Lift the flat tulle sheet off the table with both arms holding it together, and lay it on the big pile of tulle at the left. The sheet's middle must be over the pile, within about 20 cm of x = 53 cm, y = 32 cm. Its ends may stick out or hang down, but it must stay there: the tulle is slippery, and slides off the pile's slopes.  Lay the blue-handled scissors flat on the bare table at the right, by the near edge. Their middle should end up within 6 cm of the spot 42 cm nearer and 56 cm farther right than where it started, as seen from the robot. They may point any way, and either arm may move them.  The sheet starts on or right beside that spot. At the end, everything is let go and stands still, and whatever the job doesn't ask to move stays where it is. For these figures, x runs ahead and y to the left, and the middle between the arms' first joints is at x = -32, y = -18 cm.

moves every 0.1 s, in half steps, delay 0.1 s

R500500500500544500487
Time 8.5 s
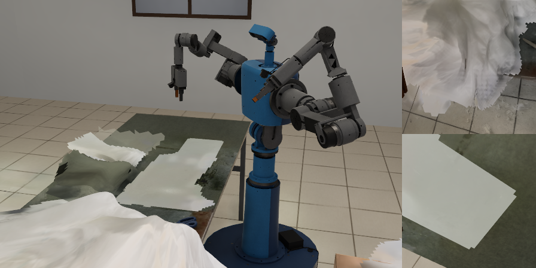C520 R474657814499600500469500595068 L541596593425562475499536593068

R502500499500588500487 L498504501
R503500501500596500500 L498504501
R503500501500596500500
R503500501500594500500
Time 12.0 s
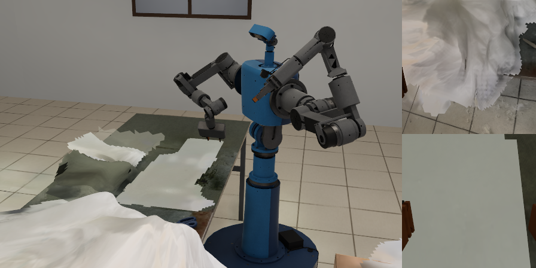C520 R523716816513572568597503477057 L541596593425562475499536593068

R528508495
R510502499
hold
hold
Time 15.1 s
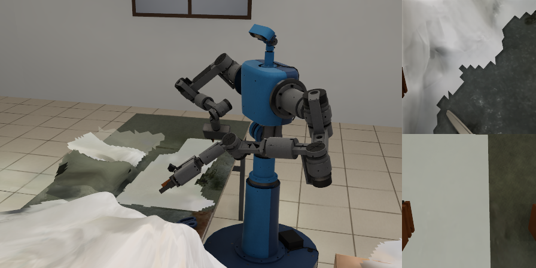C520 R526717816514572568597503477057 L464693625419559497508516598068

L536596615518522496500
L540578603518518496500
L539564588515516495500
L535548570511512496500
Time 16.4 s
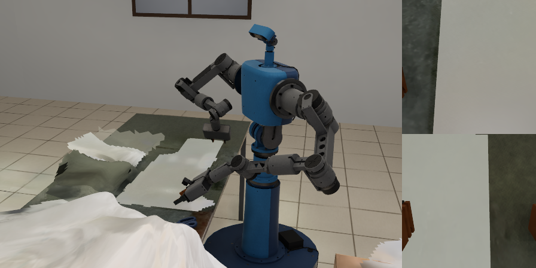C520 R526717816514572568597503477057 L476716655424561522527498596059

L499504496
R502504499 L499504498
R500504500 L499504498
R500504500 L499504496
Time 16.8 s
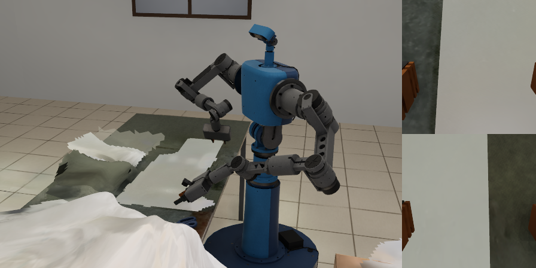C520 R526717815513572568597503477056 L476716654424561522527498596056

R500504500 L499504496
R500504500 L499504498
R499504498 L499504498498498501500
R499504498 L499504498
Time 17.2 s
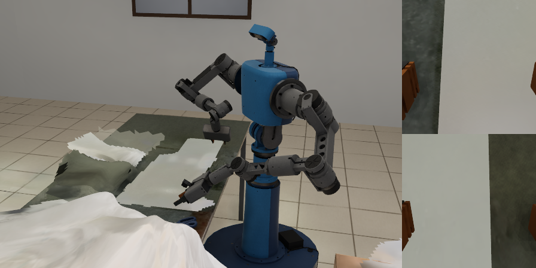C520 R526718815513572569597504477056 L475717654424561522526499596056

R502504499 L501504497
R502504499 L501504497
R500504500 L499504496
R500506500 L499504496
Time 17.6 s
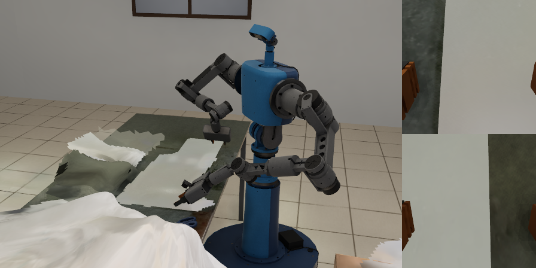C520 R526719815513572569597504477056 L475718653424561521526499597056

R499506498 L499504496
R499504498 L499504498
R500504500 L499504498
hold
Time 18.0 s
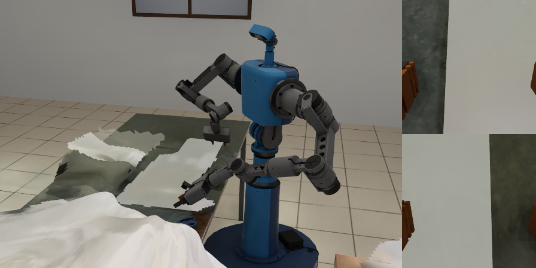C520 R526720815513572569597504478056 L475719652424561521526499597056

R500502500 L500504500
R500504500 L500504500
R500506500 L500504500
R500506500 L500506500
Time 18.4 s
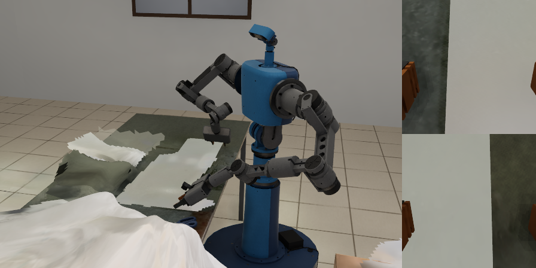C520 R526721815513572569597504478056 L475719652424561521526499597056

R500506500 L500506500
R500504500 L500504500
R500504500 L500504500
R500506500 L500506500
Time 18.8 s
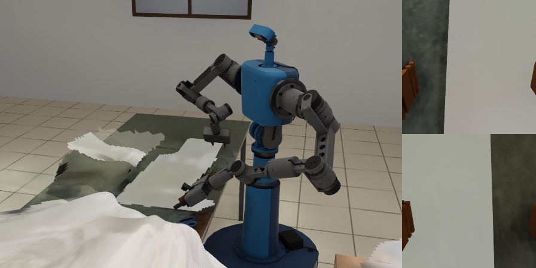C520 R526722815513571569597504477056 L475721652424561521526499597056

R500500500 L500500500
R500500500 L500500500
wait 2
L500502500
L500504500
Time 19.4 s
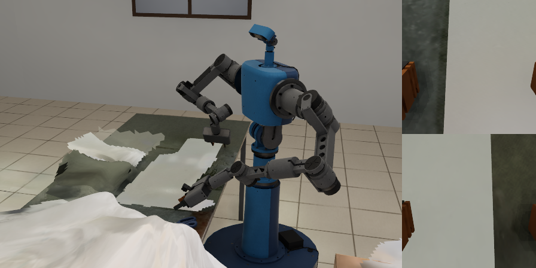C520 R526722815513571569597504477056 L475721652424561521526499597056

L500506500
L500500500
L500500500
hold
